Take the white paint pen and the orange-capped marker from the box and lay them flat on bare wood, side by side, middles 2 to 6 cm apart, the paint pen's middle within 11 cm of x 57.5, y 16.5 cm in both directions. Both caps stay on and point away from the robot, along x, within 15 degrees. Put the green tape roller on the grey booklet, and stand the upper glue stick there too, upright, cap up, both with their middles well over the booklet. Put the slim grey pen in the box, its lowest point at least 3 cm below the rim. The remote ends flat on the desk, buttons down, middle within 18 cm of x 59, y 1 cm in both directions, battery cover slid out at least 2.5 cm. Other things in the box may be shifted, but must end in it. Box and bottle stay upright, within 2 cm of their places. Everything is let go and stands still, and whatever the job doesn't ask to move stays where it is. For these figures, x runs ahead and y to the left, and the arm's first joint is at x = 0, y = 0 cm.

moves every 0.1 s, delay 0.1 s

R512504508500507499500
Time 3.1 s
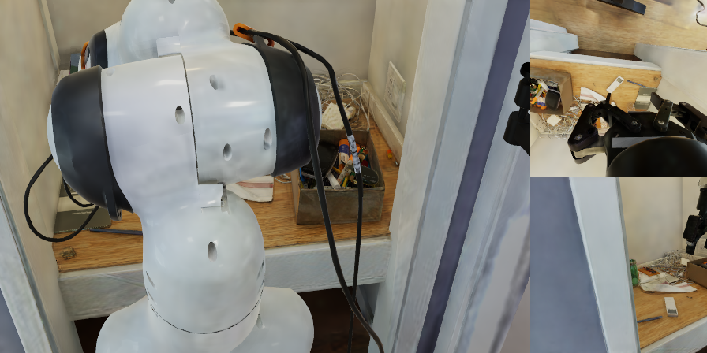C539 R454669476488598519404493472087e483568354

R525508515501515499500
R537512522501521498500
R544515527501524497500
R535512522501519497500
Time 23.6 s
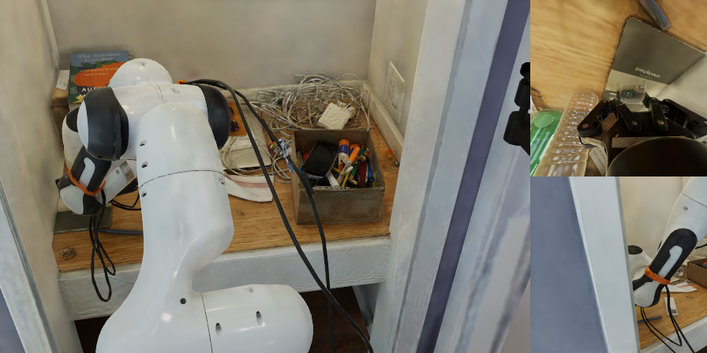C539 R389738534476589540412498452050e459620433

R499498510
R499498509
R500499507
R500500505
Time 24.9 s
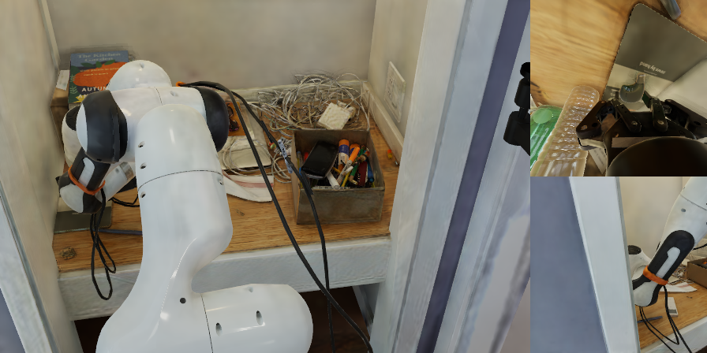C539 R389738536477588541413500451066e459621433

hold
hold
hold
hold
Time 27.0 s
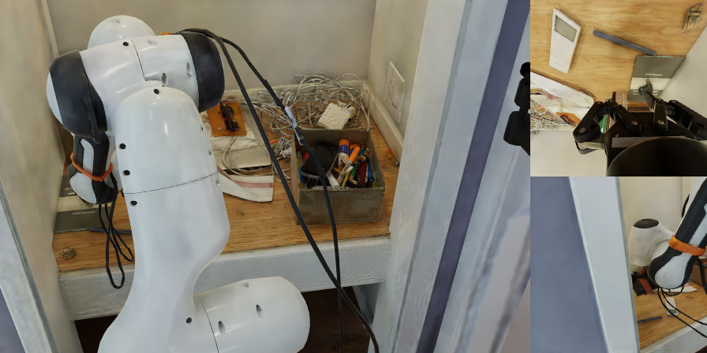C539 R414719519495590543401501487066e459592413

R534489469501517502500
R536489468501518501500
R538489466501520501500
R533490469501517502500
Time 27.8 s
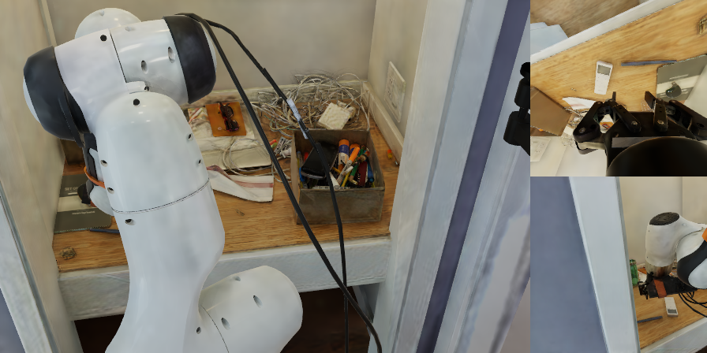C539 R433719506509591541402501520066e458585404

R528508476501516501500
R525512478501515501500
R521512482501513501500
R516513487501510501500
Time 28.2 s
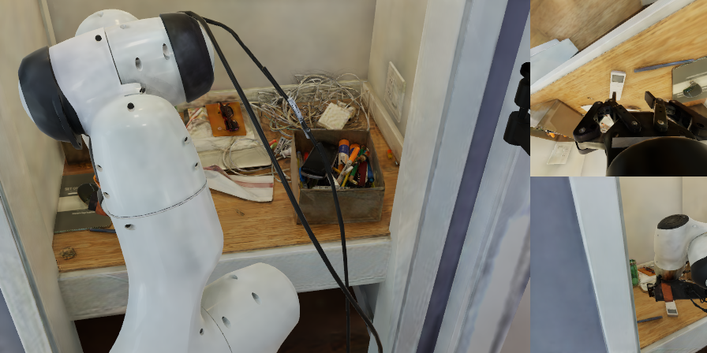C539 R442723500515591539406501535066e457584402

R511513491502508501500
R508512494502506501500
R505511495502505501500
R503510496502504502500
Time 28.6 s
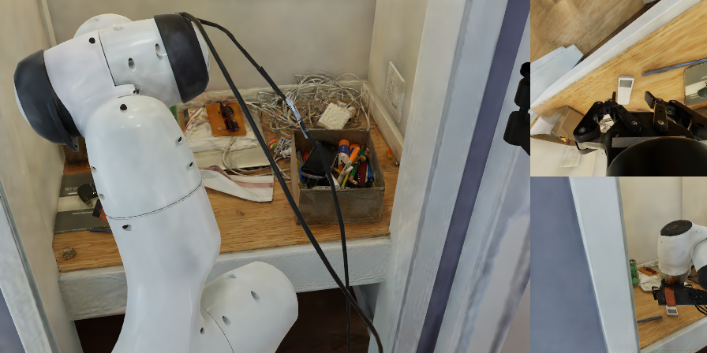C539 R445726499518591537408502540066e456585402

R502509497502503502500
R502508498502503502500
R502507499503503502500
R500505499503502502500
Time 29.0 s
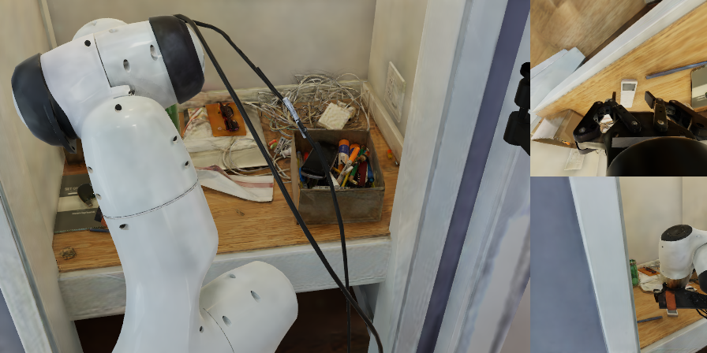C539 R446729498520591536410502542066e454586403

R499502500503501502500
R498501500502501502500
R498499500502501502500
R498499500502501502500
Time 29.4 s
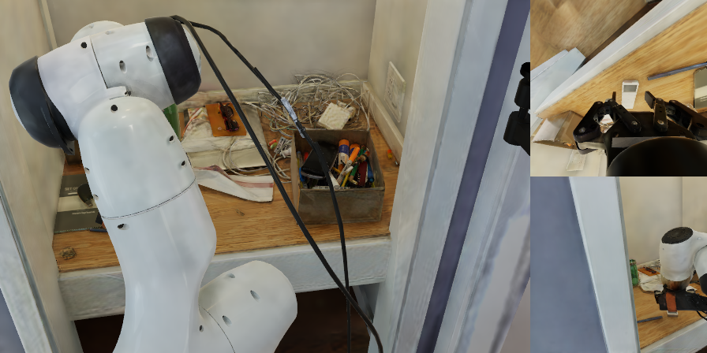C539 R446730498520591536410502543066e453586404

R498499500502501502500
R498499500
hold
hold
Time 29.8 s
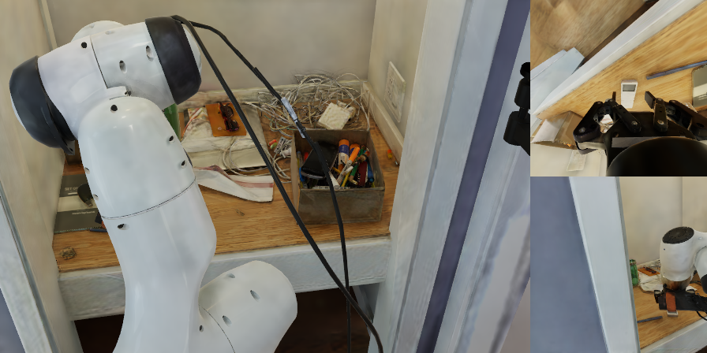C539 R446729498519591538410500544066e453586404

hold
hold
hold
hold
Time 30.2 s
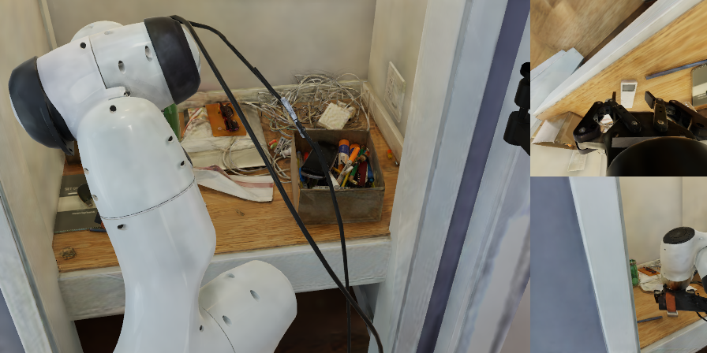C539 R445729498518591538410500544066e453587404

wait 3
R501507502
R502515504500499500500
R502515504
R502517506
R500516508
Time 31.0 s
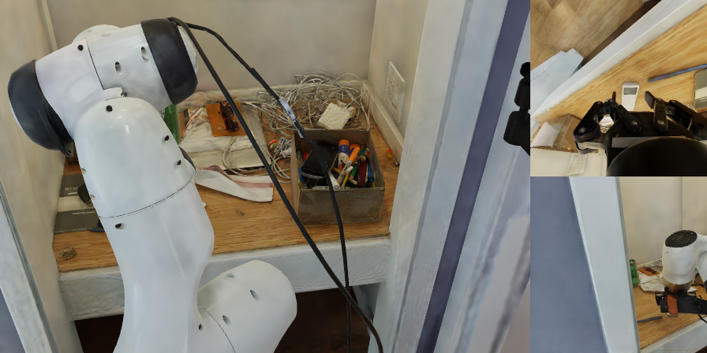C539 R446733497518591537410500543066e452589406

R499515511
R499512511
R499511511
R500510510
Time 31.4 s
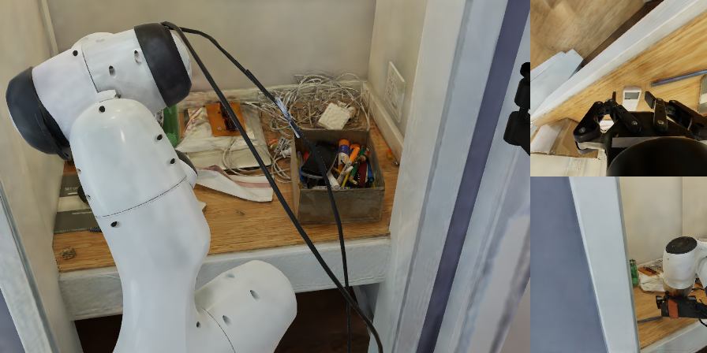C539 R447737498518591537410500543066e449592408

R500510510
R500508509
R499507509
R499507509
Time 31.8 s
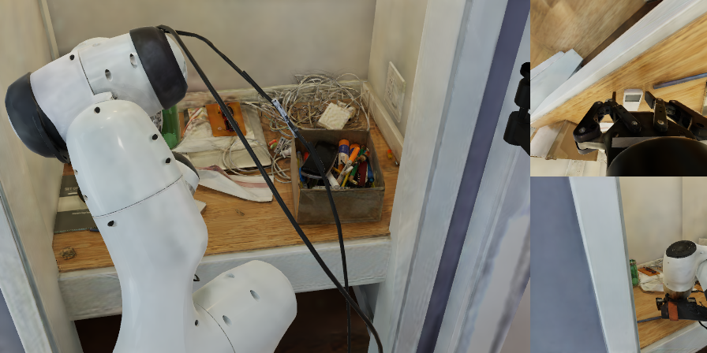C539 R447739498518591537410500543066e448593409

R498505509
R498503508
R498502507
R499501507
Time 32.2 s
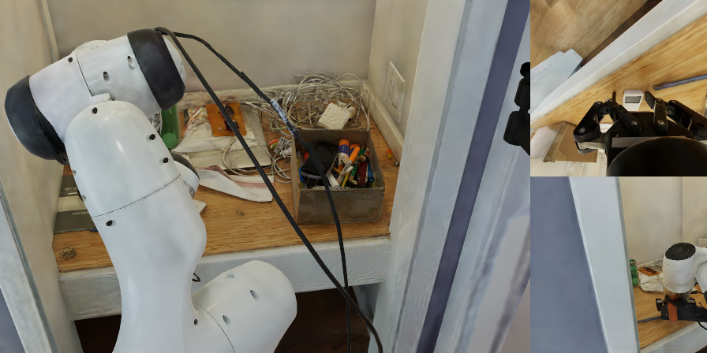C539 R447740499518591537410500543066e448594410

R499501506
R499501506
R499501506
R499501504
R500501502
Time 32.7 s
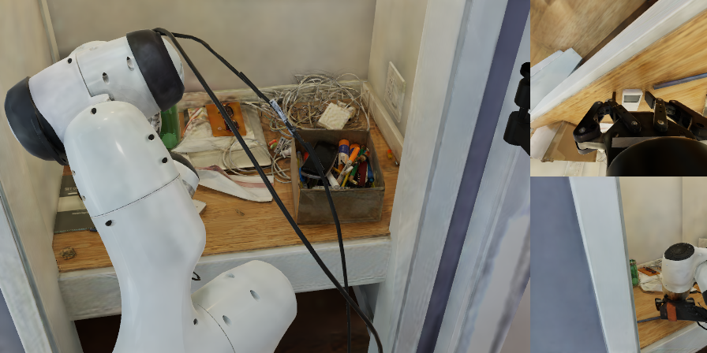C539 R447740500518591538410500543066e447595410

hold
hold
hold
hold
R500499500500500500460
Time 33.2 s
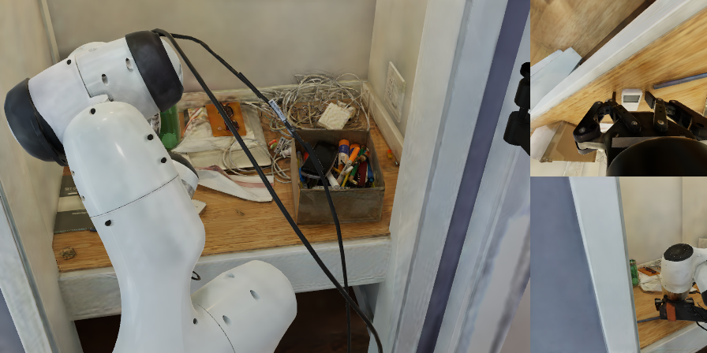C539 R447740501518591538410500543065e447595411

R500499500500500500460
R500499500500500500460
R500499499500500500460
R500500499500500500460
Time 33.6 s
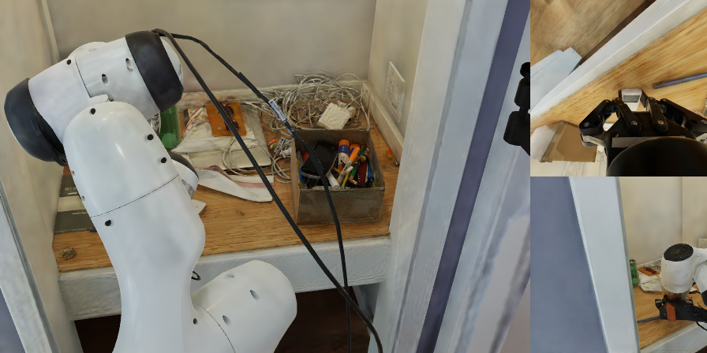C539 R447740501518591538410500543043e447595411

R500500499500500500460
R500500499500500500460
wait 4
R500488499
R500477499498500501490
R500465498491500504490
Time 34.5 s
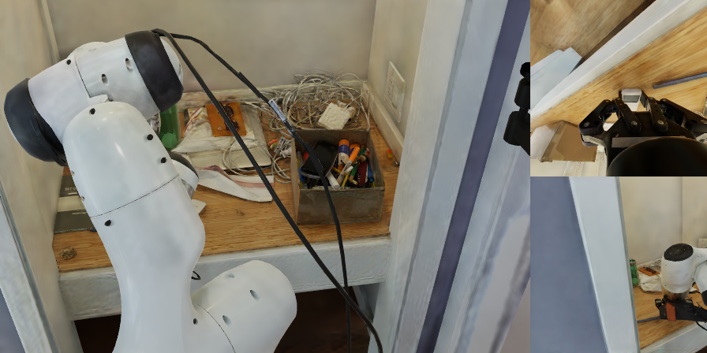C539 R446739501518591538410500543043e452593411

R501456497484500507490
R502453497481498509490
R505452498482497509490
R505465497488497506490
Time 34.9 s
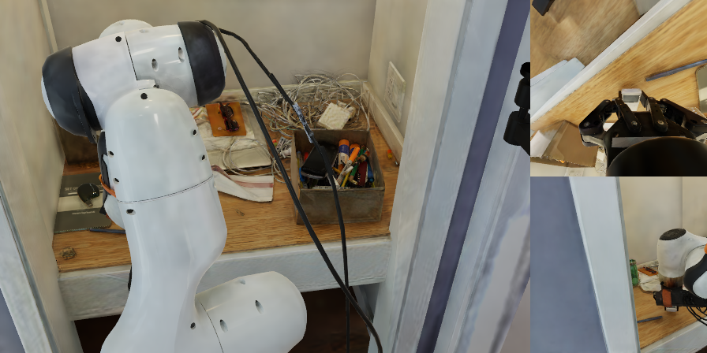C539 R447729502511597523411500545043e463587410

R501480494492497503490
R497492493495497502490
R495497493496497501490
R497497494497498501490
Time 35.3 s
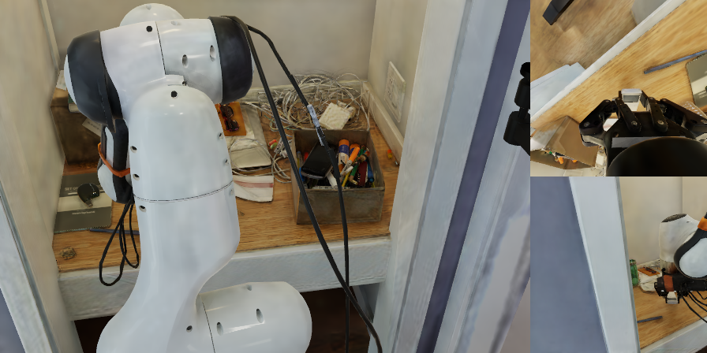C539 R446726501509598520410499544043e469585408

R500497495497498501490
R501496497
R502496499
R501496500
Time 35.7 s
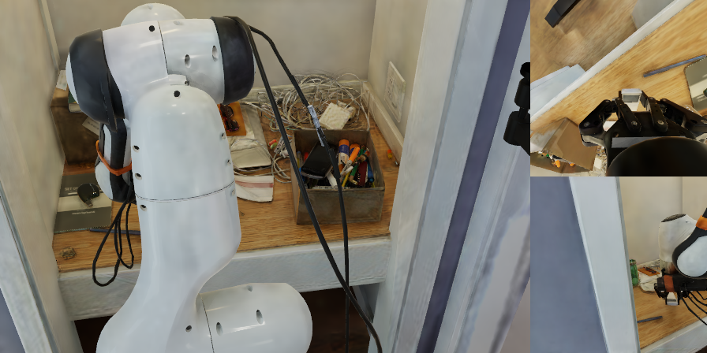C539 R447726500508598517410500543043e469585408

R500496500
R499498500
hold
hold
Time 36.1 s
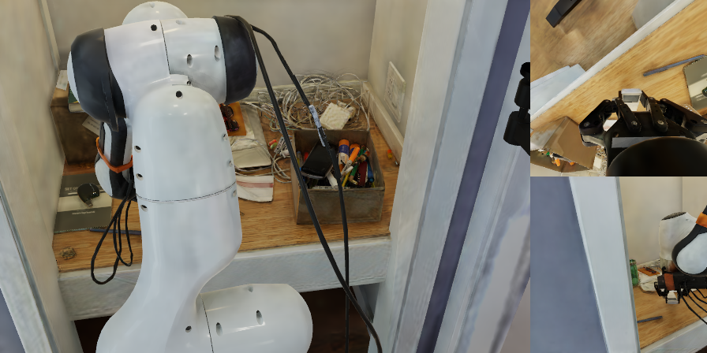C539 R446725500508598517409500542043e470584408

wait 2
R502498500497505504490
R504495501495510508490
R507491503492514512490
R509488506491516514490
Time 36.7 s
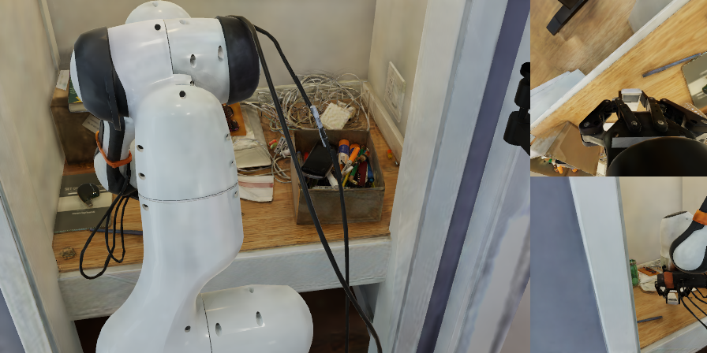C539 R447724499502599512414496550043e472584408

R509487507491518515490
R508487507491518516490
R507488507491519516490
R507489507490519516490
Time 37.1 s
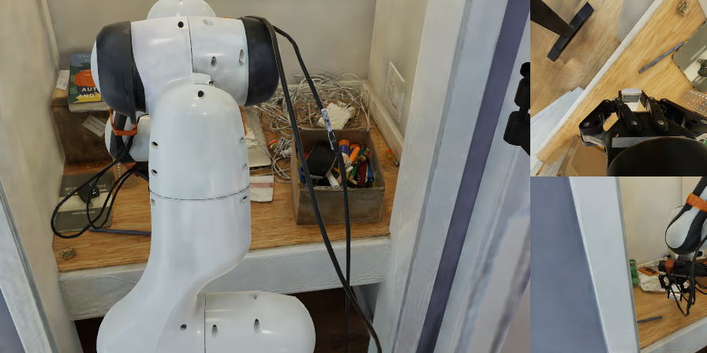C539 R450720500485599502428488569043e479583408

R507489507490519516490
R507489508490519516490
R507490509490519516490
R508491509490519516490
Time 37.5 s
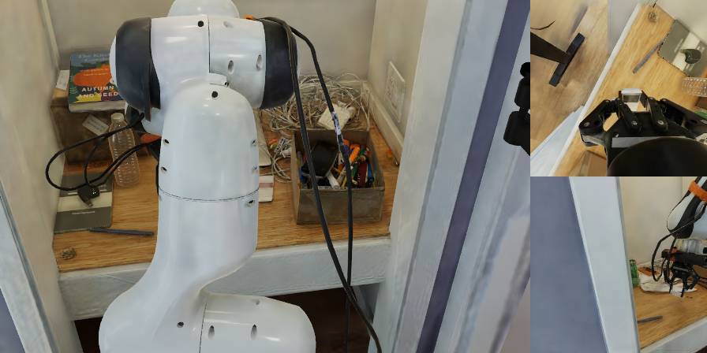C539 R452716501470595497443485581043e483583408

R508492510490520516490
R508494510490520517490
R509496511491520517490
R509498512491520517490
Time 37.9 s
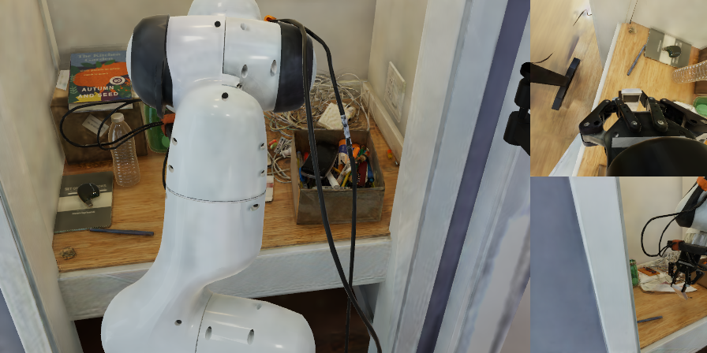C539 R453711501453588496463485592043e488584408

R510500512492521517490
R510500512493521518490
R511501512494521518490
R512502512494521518490
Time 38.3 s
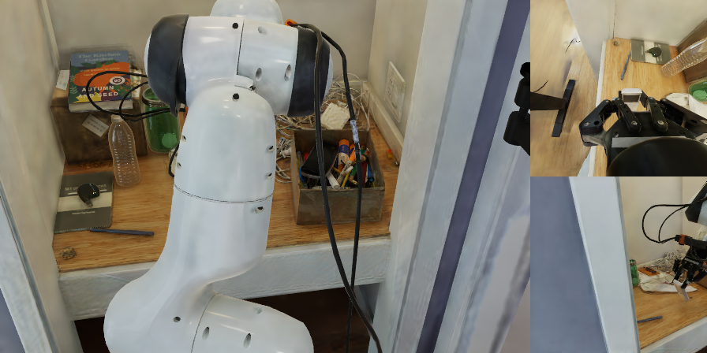C539 R456708504435576503489486598043e493585408

R513504510495521518490
R513506509496520518490
R513508507498520518490
R513509506499520519490
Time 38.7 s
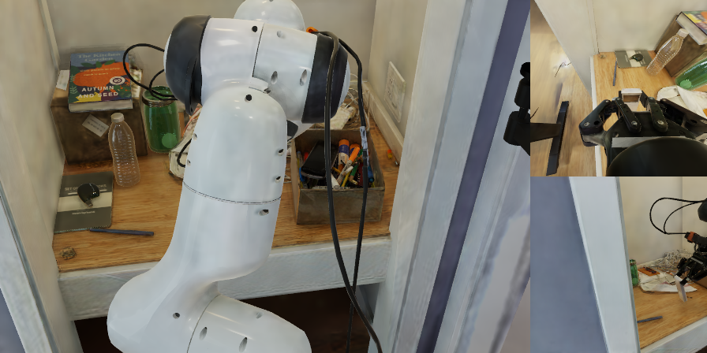C539 R458706508423561517511487598043e498586409

R513510505500520519490
R514511504501520518490
R514512504502520518490
R514513503503520518490
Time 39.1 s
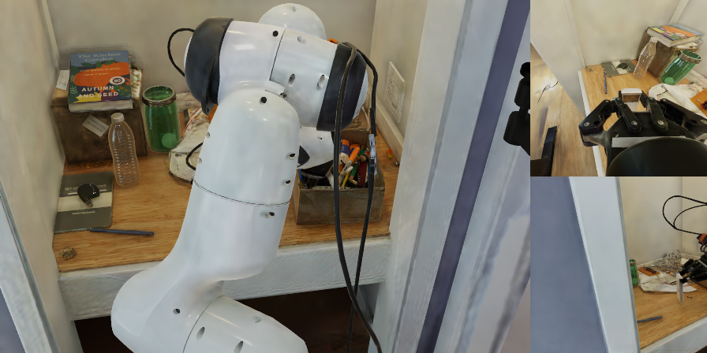C539 R461705510417545533531487594043e503588409

R514515503503520518490
R514516503504520517490
R513517503504520517490
R513517502505520517490
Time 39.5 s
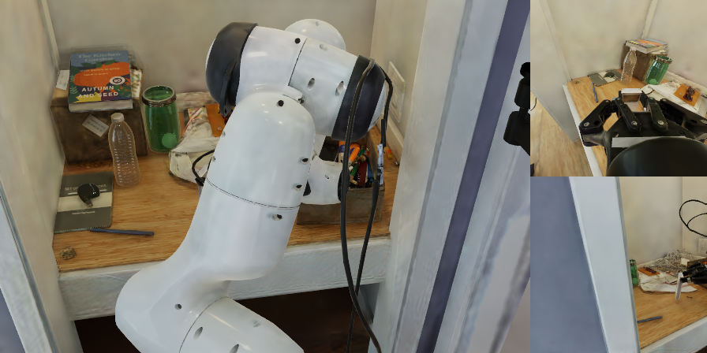C539 R465706513421524556554487583043e510592410

R512518502505519518490
R512518501505519518490
R512519501505519518490
R512520501505519518490
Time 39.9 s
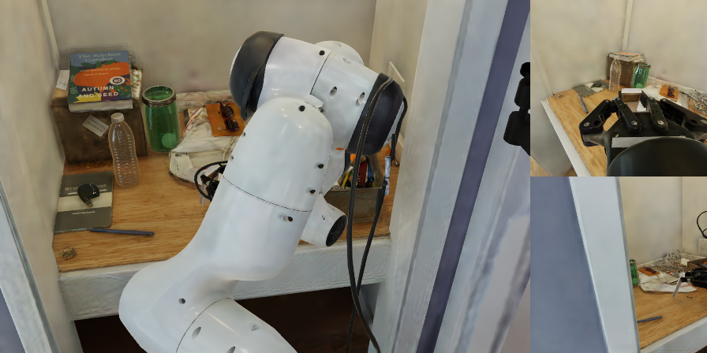C539 R468706515429507571570490571043e516597412

R512524497503517517490
R513528493502515515490
R514533484496510507490
R515535477489505500490
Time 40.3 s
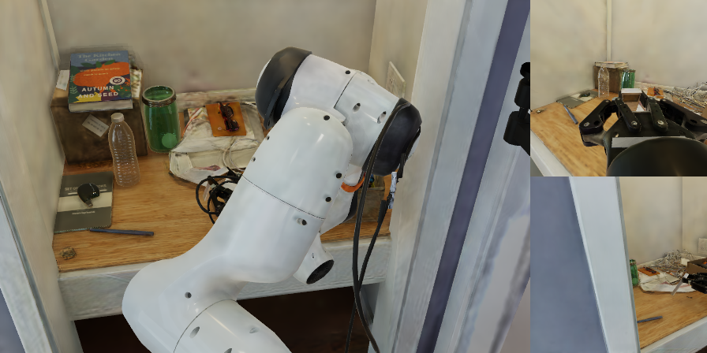C539 R473710515442493581582496558043e522604414

R515535471483502494490
R516534468478500490490
R515535465474499487490
R516539463470499485490
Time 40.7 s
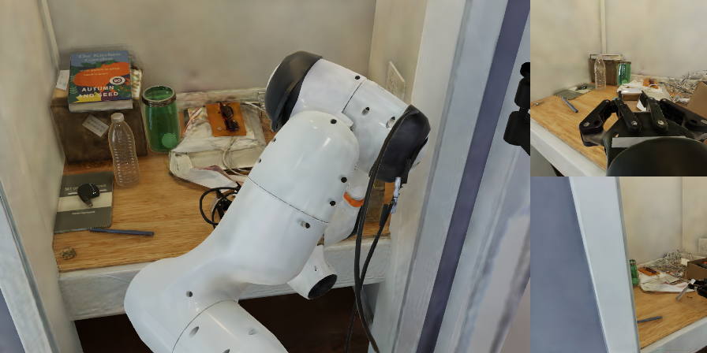C539 R477717510445506583583496556043e523603412

R516543463468499484490
R513542466469500485490
R508534472475500490490
R505531475477501492490
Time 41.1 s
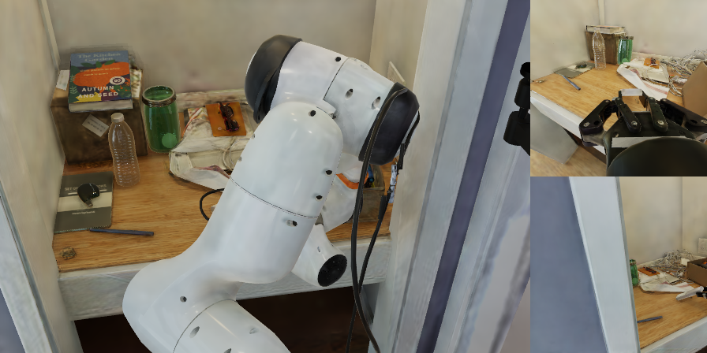C539 R482726504448534578582495557043e517595410

R505531476479501493490
R505531477480501493490
R504528479481501494490
R503523483485501496490
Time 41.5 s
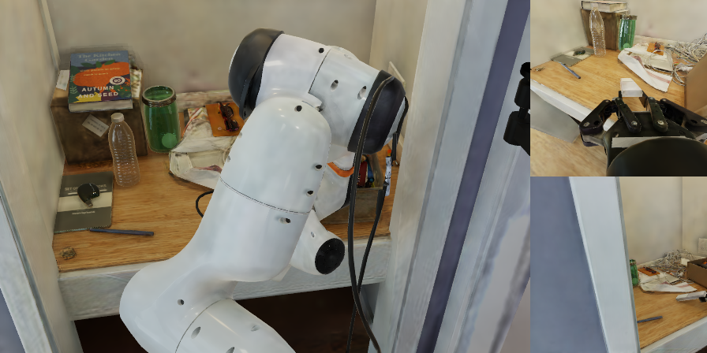C539 R483731500451547573582496558043e513593410

R504521486486501496490
R505521487486502496490
R506523487486502496490
R506523487486502496490
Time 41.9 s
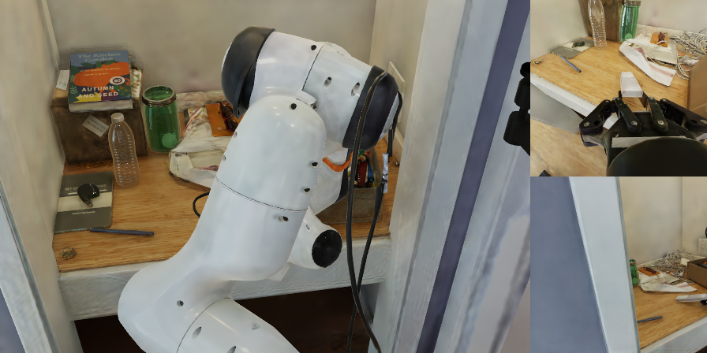C539 R483733499452552571581496558043e512593410

R505522487486502496490
R505519488488502497490
R504516490489502498490
R504514490491502499490
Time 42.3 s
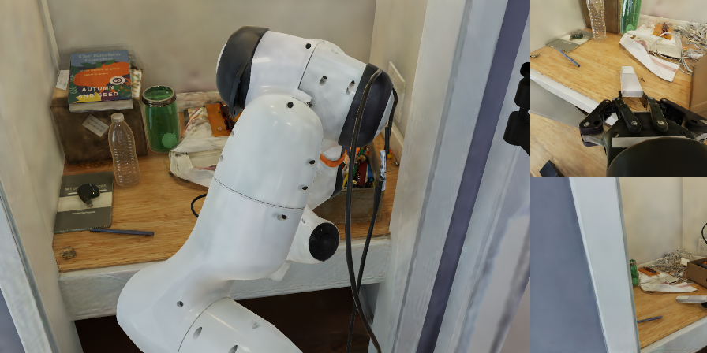C539 R483735498454557568581496558043e510593411

R505514491492502499490
R505513491492502500490
R504511492493502500490
R502508495495502500490
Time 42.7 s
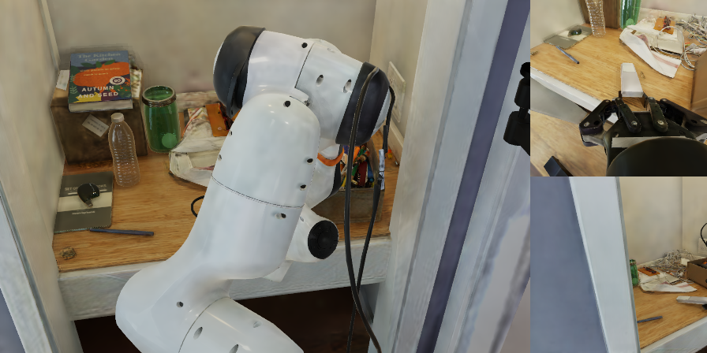C539 R484738497455560566582499557043e509593412

R501505497
R501503498
R501501499
hold
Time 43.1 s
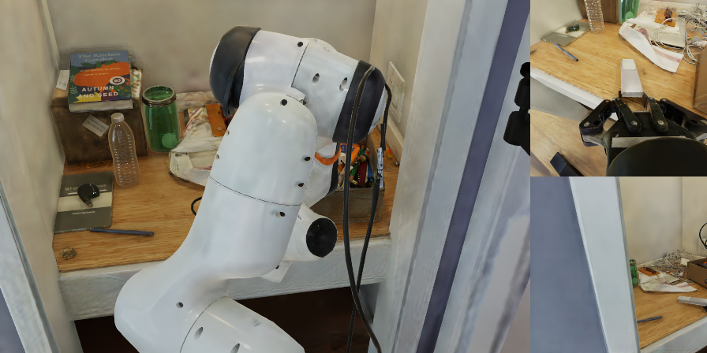C539 R485739496456562565583500556043e509593412

hold
hold
hold
R499500500501499501514
R499500500501499501511
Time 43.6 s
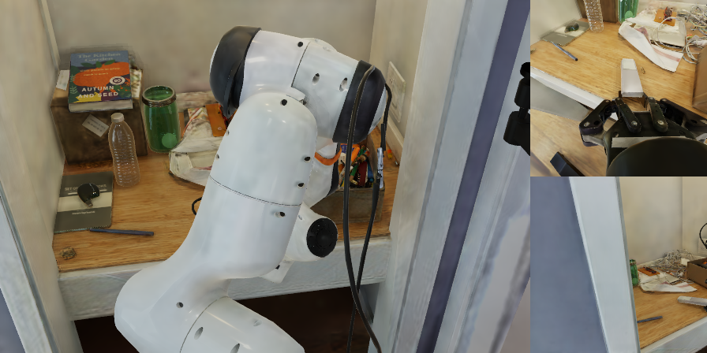C539 R485739496456562565583500556043e509593412

R499500500501499501511
R499500500501499501506
hold
hold
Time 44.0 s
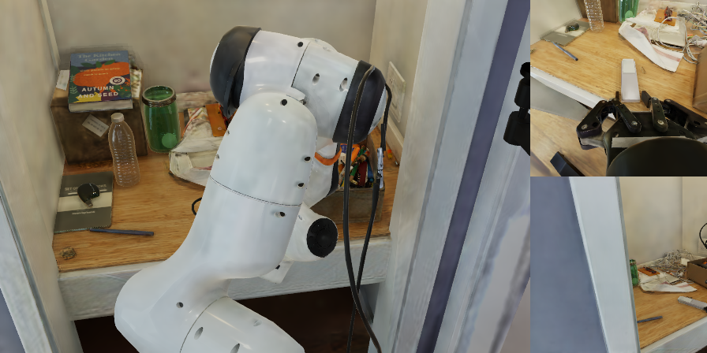C539 R484739496456562564582500557054e509593412

hold
hold
hold
hold
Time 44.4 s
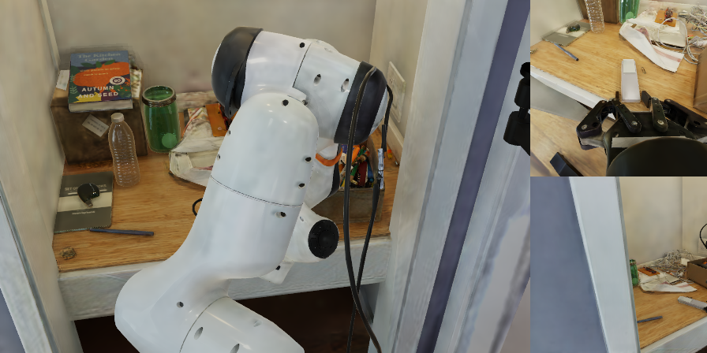C539 R485739496455562565582500557054e509593412

hold
R497487503
R496474505
R492468510494500495500
R490465514488501491500
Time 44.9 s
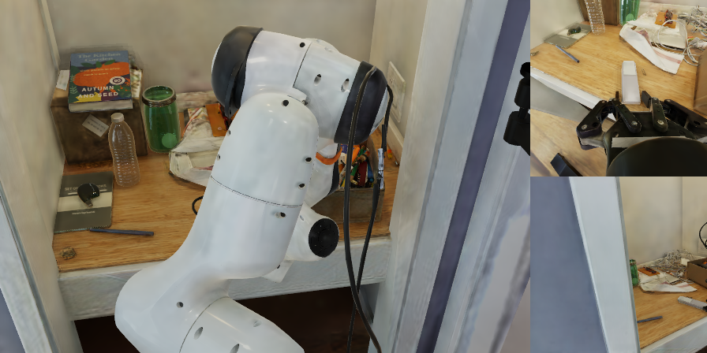C539 R484736498455563563582502557054e507591411

R488472517483501487500
R485480518481500485500
R484489518480501484500
R488496516482501485500
